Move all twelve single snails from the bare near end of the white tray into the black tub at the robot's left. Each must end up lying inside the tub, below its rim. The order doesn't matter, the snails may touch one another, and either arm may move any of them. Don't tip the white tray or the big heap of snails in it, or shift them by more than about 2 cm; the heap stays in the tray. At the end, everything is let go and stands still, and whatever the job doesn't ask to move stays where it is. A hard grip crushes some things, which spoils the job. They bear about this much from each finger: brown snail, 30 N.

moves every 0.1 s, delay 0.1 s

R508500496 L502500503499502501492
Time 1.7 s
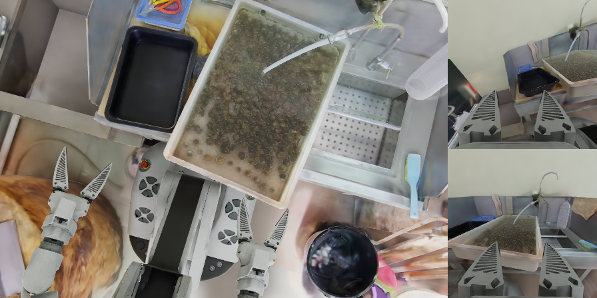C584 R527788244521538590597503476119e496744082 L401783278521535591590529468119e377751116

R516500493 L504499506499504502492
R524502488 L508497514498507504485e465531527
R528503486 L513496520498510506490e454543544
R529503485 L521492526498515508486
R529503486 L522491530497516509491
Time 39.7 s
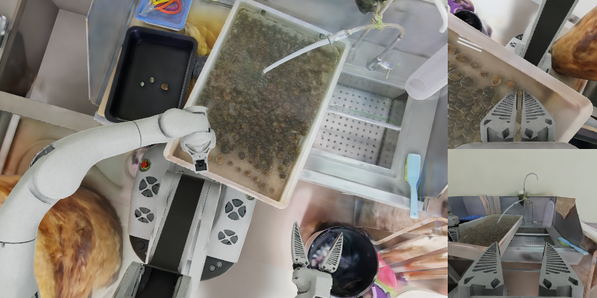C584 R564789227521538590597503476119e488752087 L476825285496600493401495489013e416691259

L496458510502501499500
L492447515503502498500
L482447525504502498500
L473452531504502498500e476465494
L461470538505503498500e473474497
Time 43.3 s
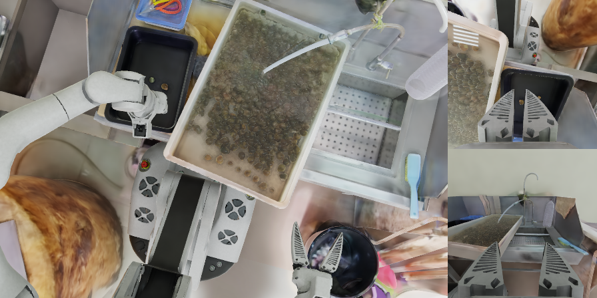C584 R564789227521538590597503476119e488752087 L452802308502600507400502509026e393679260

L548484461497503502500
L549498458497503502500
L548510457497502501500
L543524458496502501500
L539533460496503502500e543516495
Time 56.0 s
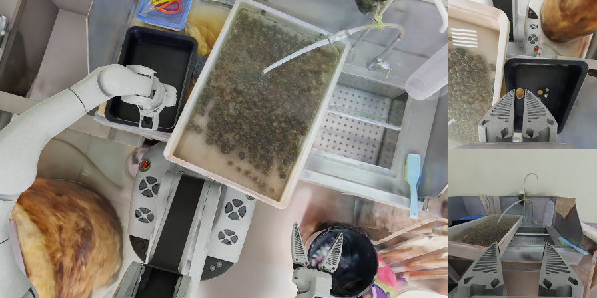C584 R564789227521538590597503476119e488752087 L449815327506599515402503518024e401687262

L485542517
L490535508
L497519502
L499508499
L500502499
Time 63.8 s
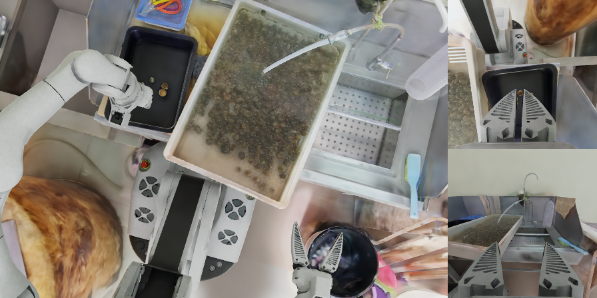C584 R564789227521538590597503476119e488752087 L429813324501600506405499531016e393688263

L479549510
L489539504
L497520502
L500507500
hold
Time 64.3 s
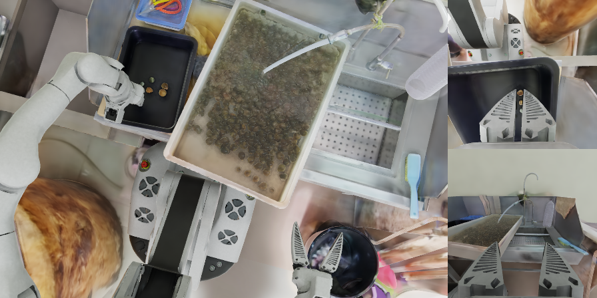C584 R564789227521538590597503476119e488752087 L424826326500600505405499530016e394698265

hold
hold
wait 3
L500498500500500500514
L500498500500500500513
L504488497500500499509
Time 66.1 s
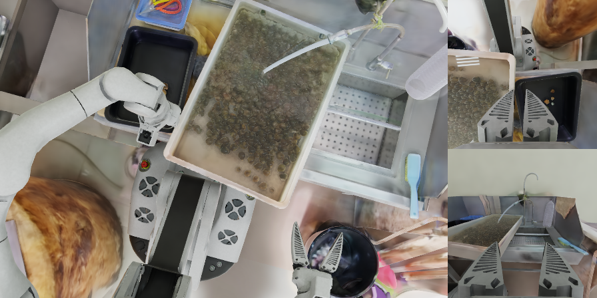C584 R564789227521538590597503476119e488752087 L463799300503600501406502535027e402680259

L553492468499502500495
L554501467499502499500
L553507466
L551516466499501500500
L550521466498501500500
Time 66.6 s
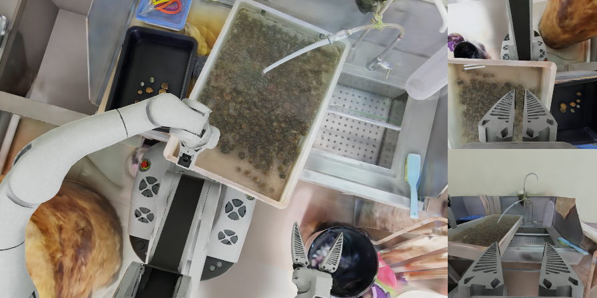C584 R564789227521538590597503476119e488752087 L487800286504600500408504538023e417682255

L547526466498502500500
L545528468498502500500e543524482
L535524474e535521482
L526519479
L513511488
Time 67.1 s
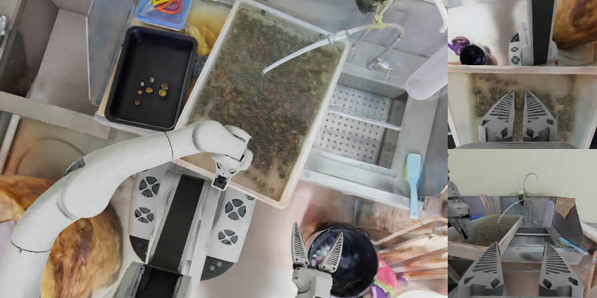C584 R564789227521538590597503476119e488752087 L507811272505600498409505541023e433691249

L504505495
hold
hold
hold
L499507499
L499514498
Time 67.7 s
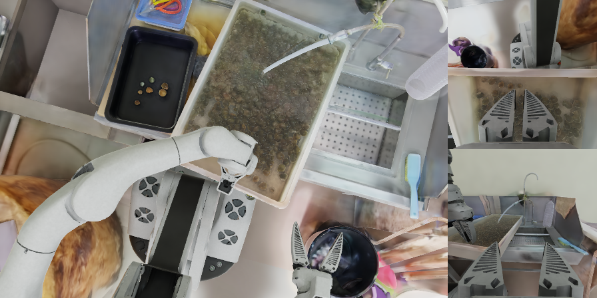C584 R564789227521538590597503476119e488752087 L507813271504600498409505540023e436694247

L500522498
L500526499
L501524499
L501520499
L501511499
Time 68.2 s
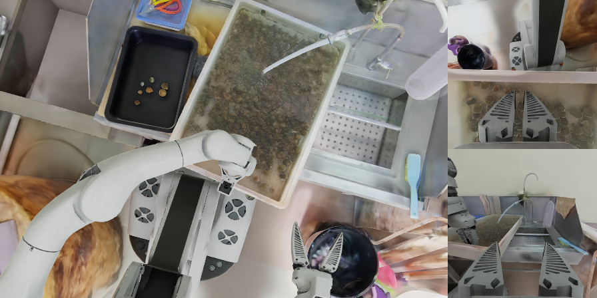C584 R564789227521538590597503476119e488752087 L507823270504600498408505540023e437699247

L500504500
hold
hold
hold
hold
hold
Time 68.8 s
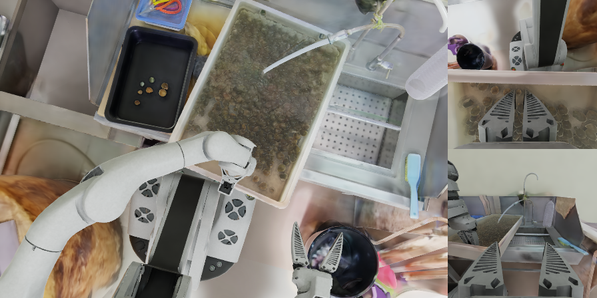C584 R564789227521538590597503476119e488752087 L508824270504600498408505540023e438700247

L500501500500501500487
L500500500500501500487
L500500500500500500495
hold
hold
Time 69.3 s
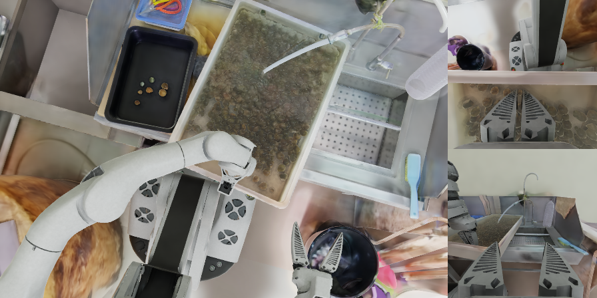C584 R564789227521538590597503476119e488752087 L507825270504600498409505541012e437698247

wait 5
L497487502
L495474503
L489455511
L482443517501498500500
L471443525502497500500
L465448530502497500500
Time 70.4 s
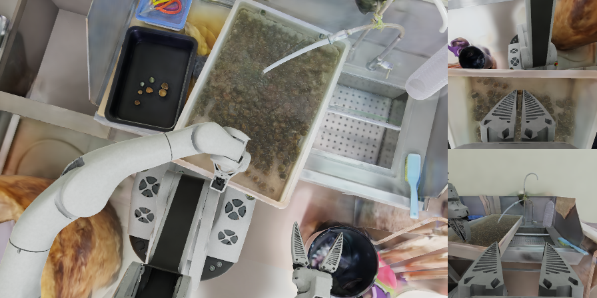C584 R564789227521538590597503476119e488752087 L499806275503600498408504540012e428687251

L456464536502497500500
L449477538502498500500
L444490541502498500500
L445496541501498500500
L445502539501497500500
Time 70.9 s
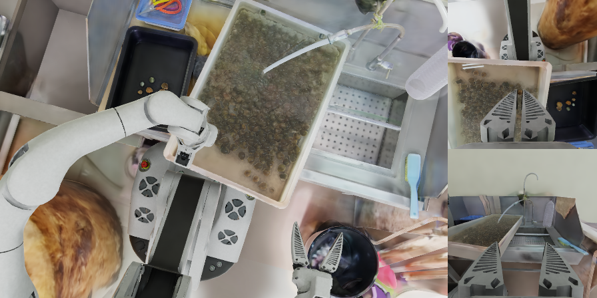C584 R564789227521538590597503476119e488752087 L474796294502600501407502537012e410678257

L445506539501497500500
L446511538501498500500
L446516537501497500500
L449525534
L453533533500498500500
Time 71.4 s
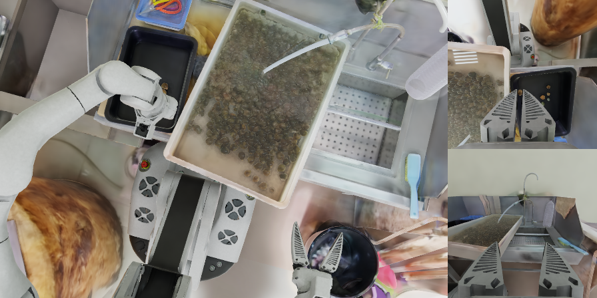C584 R564789227521538590597503476119e488752087 L445805316502600505406500533012e398685262

L462545525500498500500
L472553519500498500500
L483547510
L492538503
L499520500
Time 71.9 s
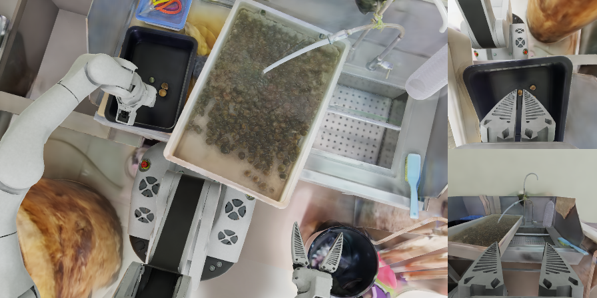C584 R564789227521538590597503476119e488752087 L434824324501600506405500531012e398696264

L501507498
hold
hold
hold
hold
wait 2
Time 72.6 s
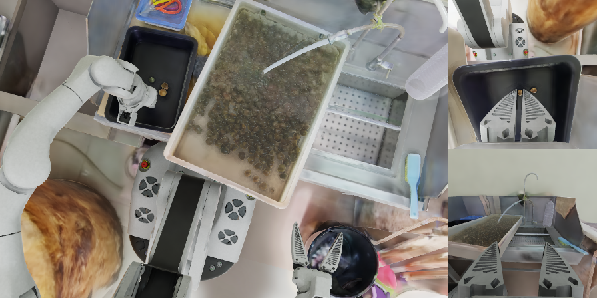C584 R564789227521538590597503476119e488752087 L434826324501600505405500531012e399699265

L500499500500500500518
L500498500500500500518
L503488498500500500511
L505478496
L515463490
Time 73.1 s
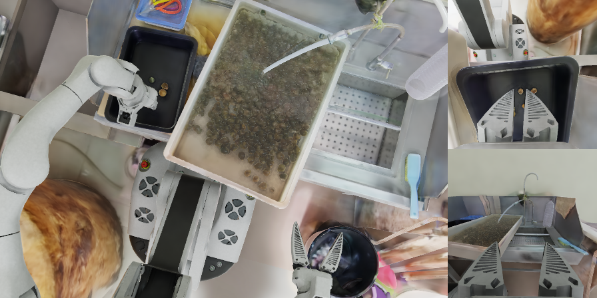C584 R564789227521538590597503476119e488752087 L436821321501600504405500531028e398694264

L522453486500501499500
L531454482500501498500
L537459478500501498500
L543469473499501499500
L547478470499502499500
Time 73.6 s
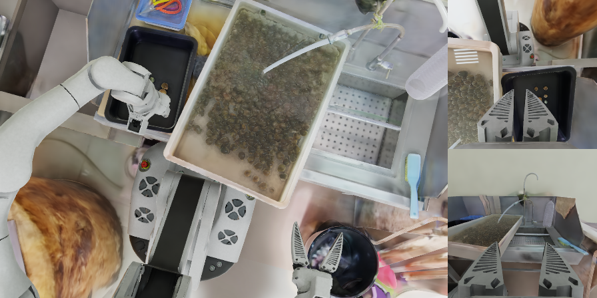C584 R564789227521538590597503476119e488752087 L454803308504600501406503534028e399684261

L551487469e517492495
L553490468499502499500
L552497465498502498500
L552501465
L551505464499501499500
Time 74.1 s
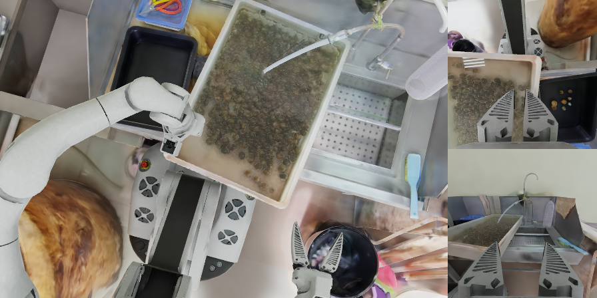C584 R564789227521538590597503476119e488752087 L477799294506600500407506536028e409682258

L552508464498502499500
L551514464
L550519464498501499500
L548521465498502499500
L546522466498502498500e539522481
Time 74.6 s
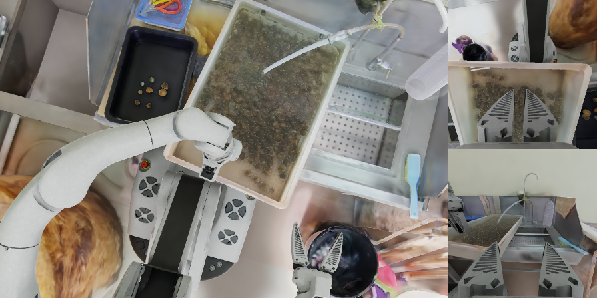C584 R564789227521538590597503476119e488752087 L502806277508600498408509539028e425687253

L536519471
L527515479
L514508489
L505503495
hold
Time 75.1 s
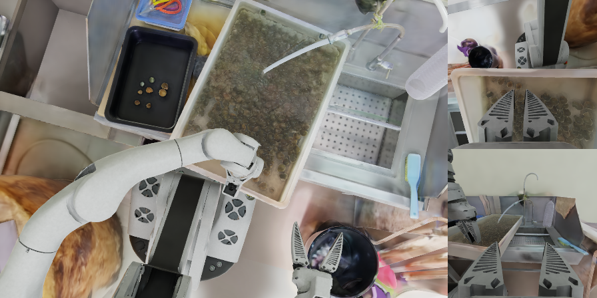C584 R564789227521538590597503476119e488752087 L514811269510599496409510541028e436693247

hold
hold
hold
hold
hold
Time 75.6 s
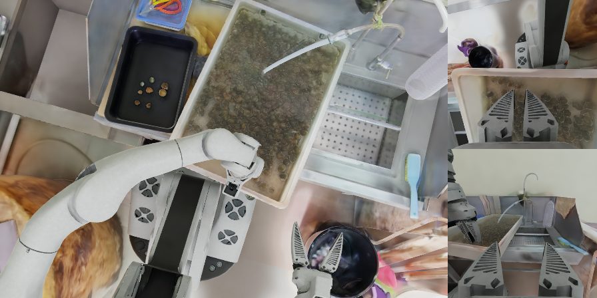C584 R564789227521538590597503476119e488752087 L514811268510599496409510540028e436694247

hold
L500507498
L500514496
L500522497
L500527498
L501525499
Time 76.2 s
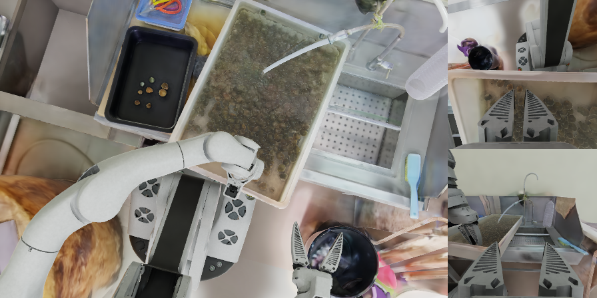C584 R564789227521538590597503476119e488752087 L514818267510599496409511540028e437697247

L501522499
L500513500500501501495
L498505500500501501495
L498502500500501501495e498503502
L498501500500501500495
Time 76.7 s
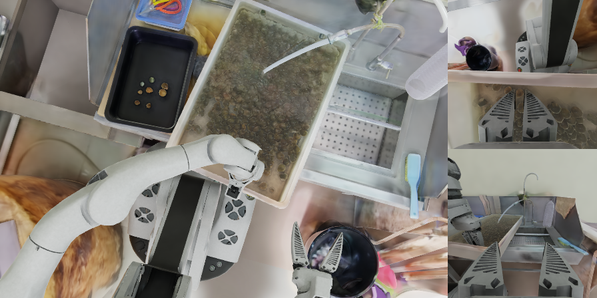C584 R564789227521538590597503476119e488752087 L515823266510599495409511540023e439702245

L497503501500501500495
L498501502501501500495
L498501502501500501495
L498501502501500501495
L499501502500500500509
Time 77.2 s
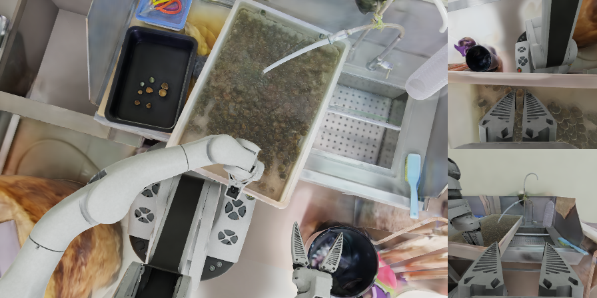C584 R564789227521538590597503476119e488752087 L515824266509599496409510540021e439702246

L499500501
hold
hold
hold
L497488502
L494477504
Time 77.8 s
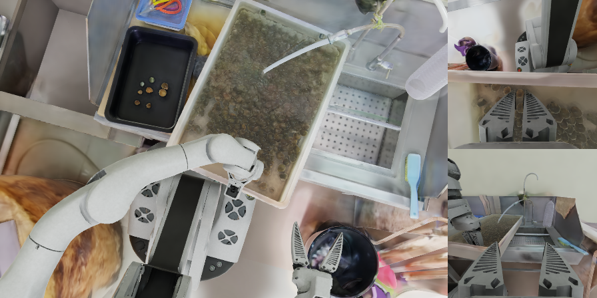C584 R564789227521538590597503476119e488752087 L514822267509599495409510541021e436699248

L485460513501499500500
L476451521502498501500
L466453531502498501500
L459461536502498500500
L453472538502498500500
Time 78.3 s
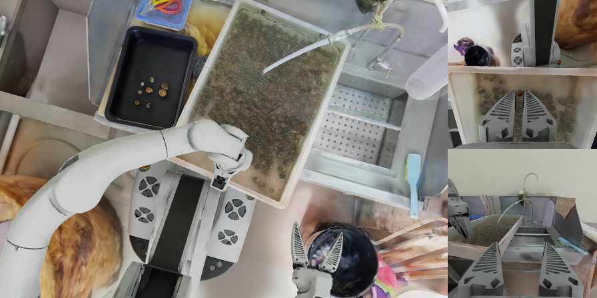C584 R564789227521538590597503476119e488752087 L498803278507600498408508539021e423687254

L449480540502497501500
L448486541502497501500
L448489541502498501500e472488506
L448493541501498501500e476492505
L449493542502498501500
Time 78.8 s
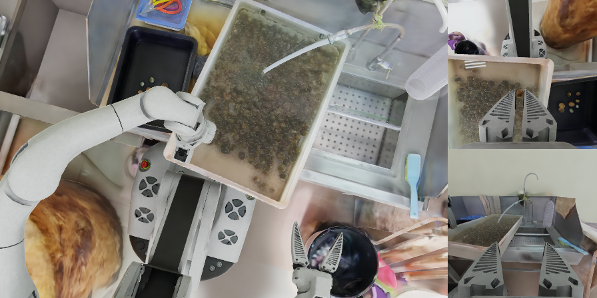C584 R564789227521538590597503476119e488752087 L475799296505600500407505536021e409682259

L449501541502498501500
L449507540502497501500
L453523535501497501500
L458535531501498501500
L467547523500498501500
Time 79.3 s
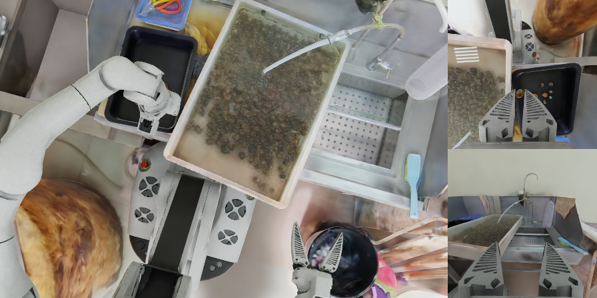C584 R564789227521538590597503476119e488752087 L449808318503600505405501532021e402688262

L476553517500498501500
L487546508
L495537502
L499519500
L501507498
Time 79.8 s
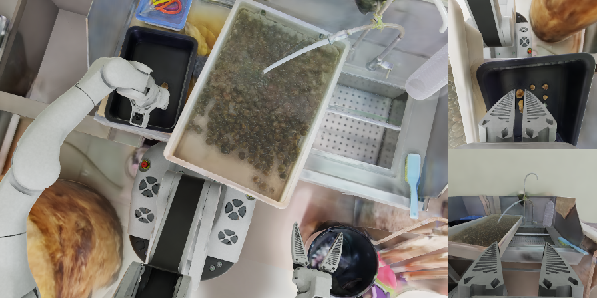C584 R564789227521538590597503476119e488752087 L443825322502600505405500530021e405699264

hold
hold
hold
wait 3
L500499500500500500514
L500498500500500500509
